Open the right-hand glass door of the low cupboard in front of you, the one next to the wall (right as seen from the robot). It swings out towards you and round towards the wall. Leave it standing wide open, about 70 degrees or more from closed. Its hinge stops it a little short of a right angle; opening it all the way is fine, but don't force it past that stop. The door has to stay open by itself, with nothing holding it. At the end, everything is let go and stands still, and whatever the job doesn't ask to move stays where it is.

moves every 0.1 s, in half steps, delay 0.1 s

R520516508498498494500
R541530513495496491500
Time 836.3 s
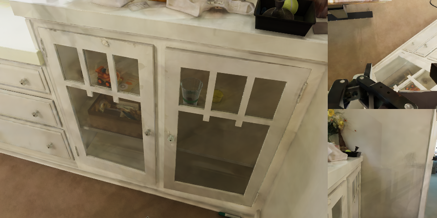C543 R413554389477597503439483577088e368477285

R563546522493494486500
R576558528491492482500
R581560530491490482500
R584560531491488482500
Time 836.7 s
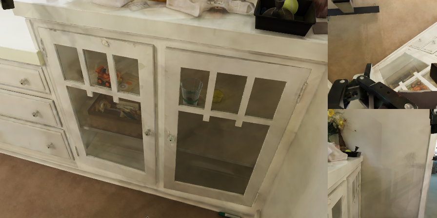C543 R420560391483599500437489577088e371475289

R585556535494488483500
R585552535494488483500
R586550537496488484500
R585550540496486484500
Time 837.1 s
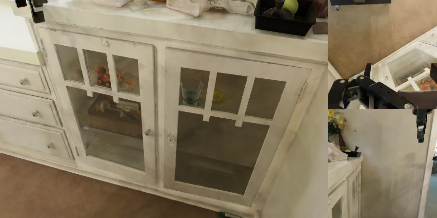C543 R431569395492600497433497574088e376474297

R583550540499486485500
R583552540499486485500
R583554540499484485500
R583552540500484487500
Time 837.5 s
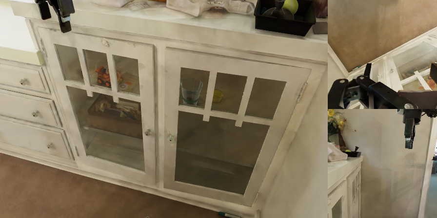C543 R443579400500600496428503570088e383473306

R581554543502484489500
R582554545504484488500
R581554543504484488500
R581556543505484490500
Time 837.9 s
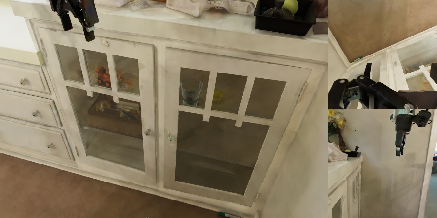C543 R454588405506600498424506565088e390474314

R580556545507482489500
R580556545507482489500
R582558545509482490500
R583558547509482490500
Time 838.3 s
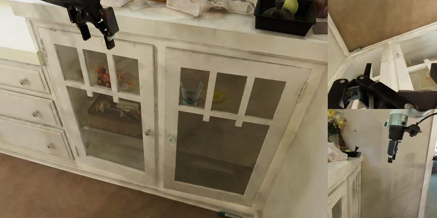C543 R462595409511599502420508560088e397476320

R580558545509482490500
R581560547512482491500
R580562550514482491500
R579560548514482491500
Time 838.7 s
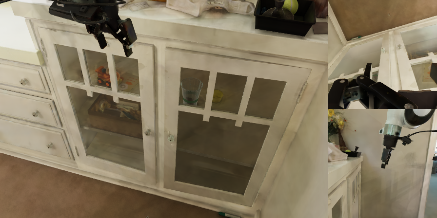C543 R473605416515598510416507554088e406480327

R578562551516482490500
R577562553516482492500
R574562552516482492500
R575564554519482493500
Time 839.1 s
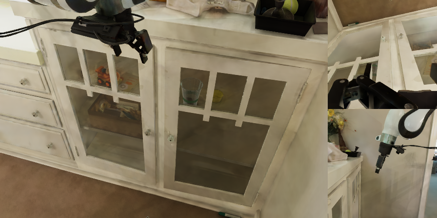C543 R481613421517597517413507548088e413485333

R572564559523482494500
R569564560523482494500
R566566563526482495500
R564566566528482494500
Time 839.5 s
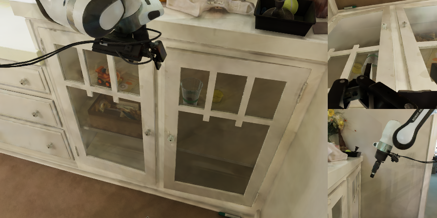C543 R491624428519594530409506541088e425494338

R565564568528482494500
R565564568530484495500
R562560567530484495500
R557554562528486496500
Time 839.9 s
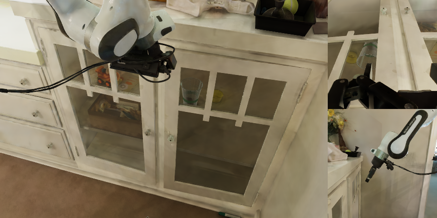C543 R498634436518589543406503533088e438505339

R549544554526488495500
R539528543519492495500
R531520538518492496500
R527514535516494496500
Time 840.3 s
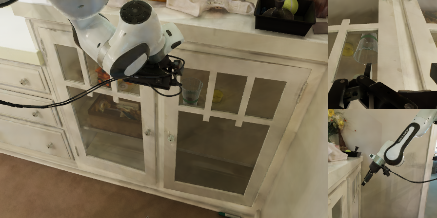C543 R503640440517584551405501530088e447515337

R524512532514494497500
R525512527513494495500
R524512525511494496500
R523512523511494496500
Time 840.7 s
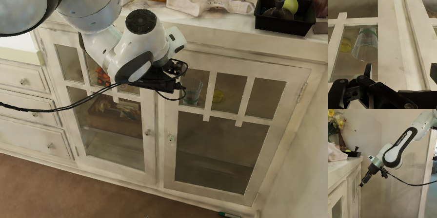C543 R504642444516582555404500528088e451520336

R523510522511494496500
R522510520511494496500
R519506517509496497500
R515502512507496495500
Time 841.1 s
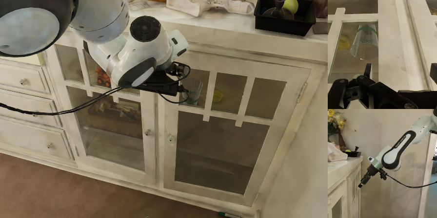C543 R506644446515580559403499526088e454525334

R514498510505498496500
R512496509505498496500
R509494507
R509496507
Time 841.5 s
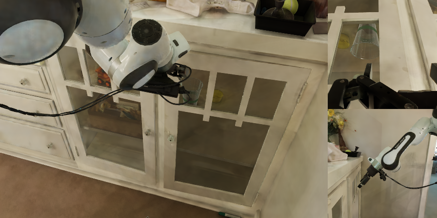C543 R507645446515579560403499526088e455527334

R508498504
R507500502
hold
hold
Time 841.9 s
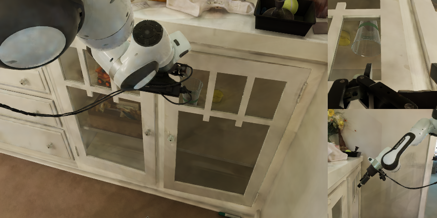C543 R508644447516578561403500525088e456528333

hold
hold
hold
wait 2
R504510518498502501486
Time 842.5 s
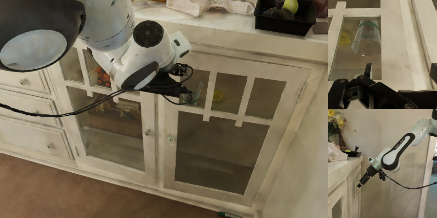C543 R508644447516577561403500525088e456529334

R508520533498504501486
R510526545498506501488
R511530541498506501500
R511530536497506503500
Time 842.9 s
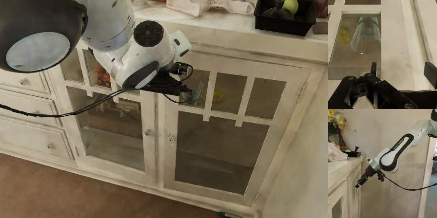C543 R508646451517577562403501525074e455530336

R513526531497508503500
R515522524497508503500
R512520521497506503500
R509520520496506506500
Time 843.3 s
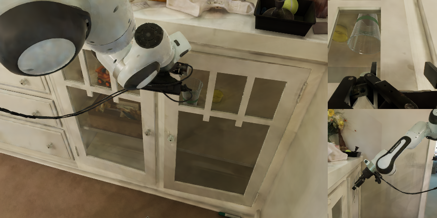C543 R509649456518576562403502525074e455535340

R509520518496506506500
R509520518496506506500
R507518514496506506500
R504514511496506506500
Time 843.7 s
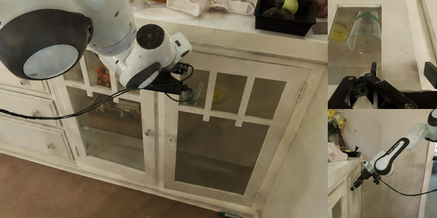C543 R510650458518576563403502526074e455538341

R502512506496504506500
R501510504494504506500
R501508502494504506500
R501506502494504506500
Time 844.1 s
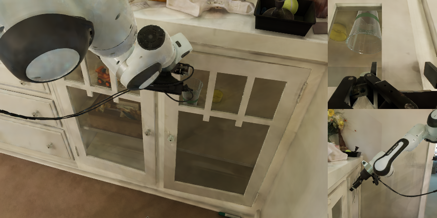C543 R511651459518576562403501526074e454539342

R501504502495504504500
hold
hold
R499498496
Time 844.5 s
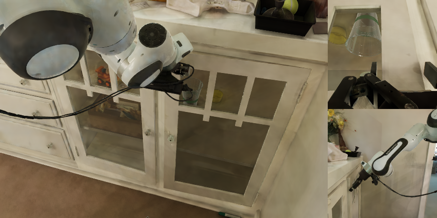C543 R511652460517578561404500528074e454539344

R500496494
R500496494
R498496494
R496496495
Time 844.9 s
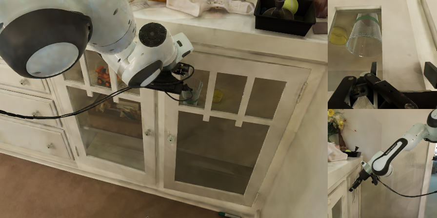C543 R511652459518578560404500528074e453539344

R494498496
R494500496
R494502496
R494502496
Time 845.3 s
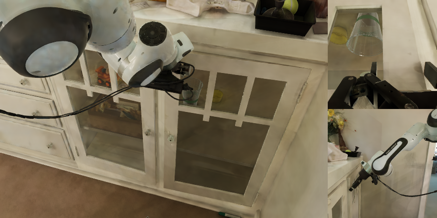C543 R511652459518578560404500528074e453539344

R497500497
hold
hold
hold
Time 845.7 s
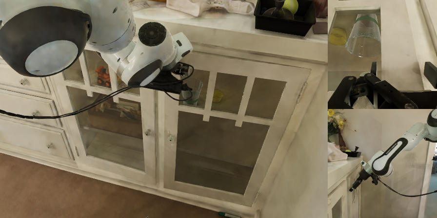C543 R511652459517578560404500527074e453538344

R499500498502500499460
R499502498502500499460
R500502500502500499460
R503500501502500499460
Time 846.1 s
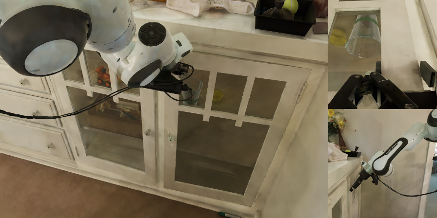C543 R510652459517578560404500528058e453538344

R501500504502500499460
R501502504502500499460
R501502504502500499460
R501502504
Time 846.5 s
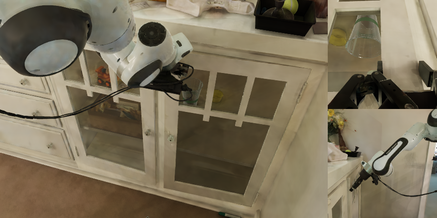C543 R510652458517578560404500527058e454538343

R500500494
R497498486502496499490
R493498469502492499490
R489498453502488499490
R486498439502484499490
R486498431502482499490
R486498426502482499490
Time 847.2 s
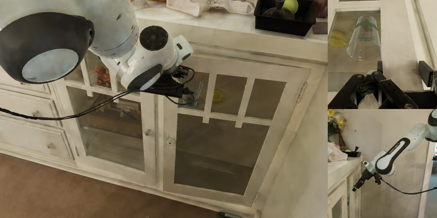C543 R509652453514578561403500523058e456537338

R488498426502480499490
R487498424500480500490
R489498423500480500490
R490496425500480500490
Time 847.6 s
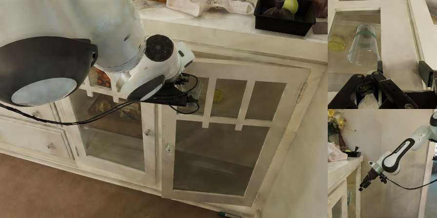C543 R508652443509578562401500514058e461535326

R493496428500480500490
R494496436503482501490
R494498447503484501490
R495496468503490501490
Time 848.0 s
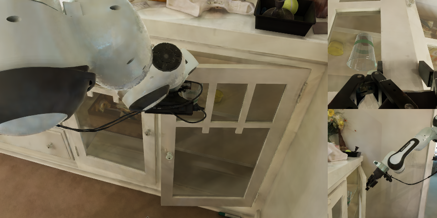C543 R507652432503578562400500505058e463534315

R495496485503494501490
R495496498503496501530
R495496504503498501530
R495496504503498501530
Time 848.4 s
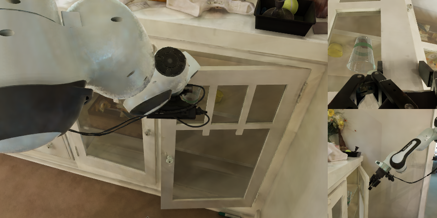C543 R507652429501579562400500503064e464534311

R498496505504498501523
R505492507504498499515
R509494507504498499506
R506498506
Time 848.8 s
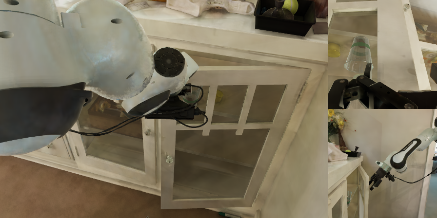C543 R506651429501578563400499502088e464534310

R504502505
R504504505
R504504505
R506502504
